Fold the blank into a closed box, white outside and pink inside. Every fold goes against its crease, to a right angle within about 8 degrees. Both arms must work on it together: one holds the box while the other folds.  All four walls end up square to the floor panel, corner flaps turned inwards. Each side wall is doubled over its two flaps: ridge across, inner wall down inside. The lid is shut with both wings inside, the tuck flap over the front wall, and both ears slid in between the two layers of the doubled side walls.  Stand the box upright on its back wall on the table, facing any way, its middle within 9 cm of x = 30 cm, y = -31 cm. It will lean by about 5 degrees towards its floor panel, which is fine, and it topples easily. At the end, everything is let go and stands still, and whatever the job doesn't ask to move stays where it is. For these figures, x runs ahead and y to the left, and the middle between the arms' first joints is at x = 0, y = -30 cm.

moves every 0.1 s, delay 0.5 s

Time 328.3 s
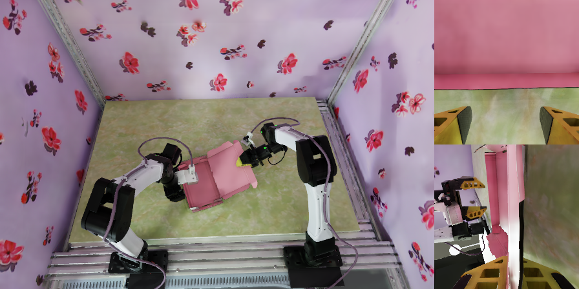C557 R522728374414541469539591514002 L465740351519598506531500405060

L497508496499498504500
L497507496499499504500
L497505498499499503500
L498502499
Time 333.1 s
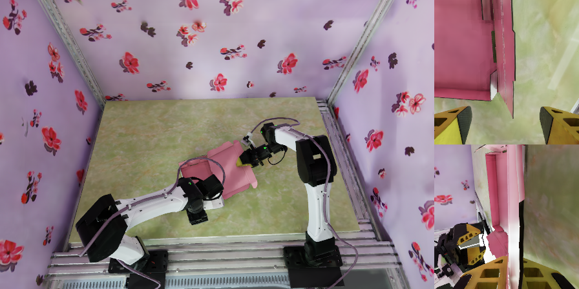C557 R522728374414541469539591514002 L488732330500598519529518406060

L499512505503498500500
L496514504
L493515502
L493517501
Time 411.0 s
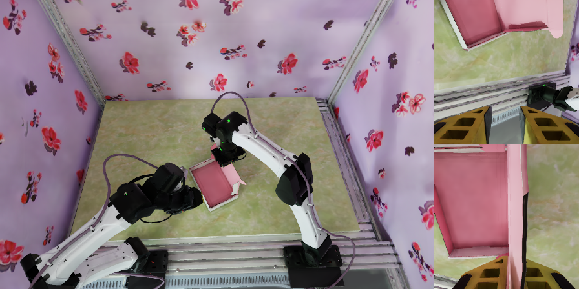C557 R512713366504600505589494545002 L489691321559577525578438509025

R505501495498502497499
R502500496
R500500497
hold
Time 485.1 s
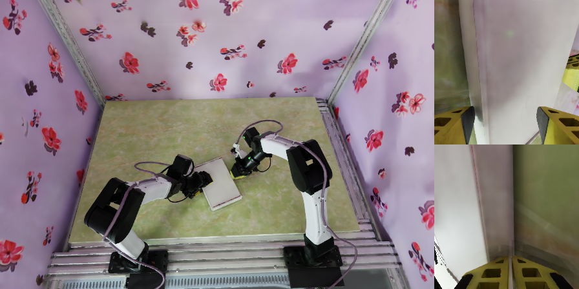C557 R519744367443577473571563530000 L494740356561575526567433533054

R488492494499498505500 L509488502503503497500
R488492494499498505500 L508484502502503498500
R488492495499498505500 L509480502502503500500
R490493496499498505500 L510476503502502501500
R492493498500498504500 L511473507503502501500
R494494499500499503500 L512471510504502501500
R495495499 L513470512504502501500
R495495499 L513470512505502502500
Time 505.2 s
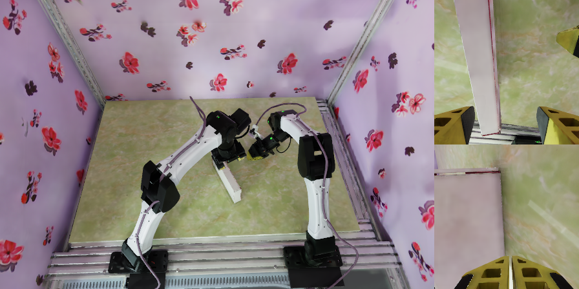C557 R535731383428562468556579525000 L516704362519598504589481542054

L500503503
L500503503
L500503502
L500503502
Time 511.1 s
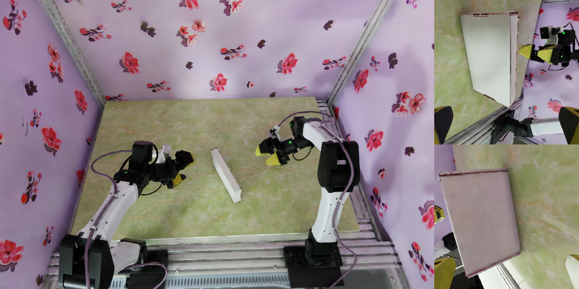C557 R546721378418555486555583509092 L480700354580549535544413521092

hold
hold
hold
hold
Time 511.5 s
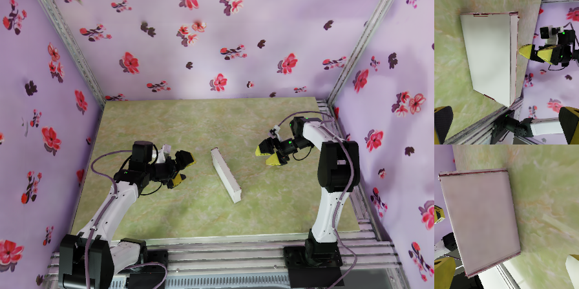C557 R546721378418555486555583509092 L480700354580549535544413521092

done
